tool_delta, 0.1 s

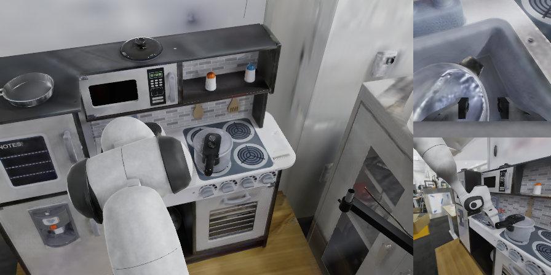R -139 1007 877, 2 96 29, 100 0 -8, 40. Camera 991, 1 69 72, 100 -2 0

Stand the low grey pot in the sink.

R506504463499500500499
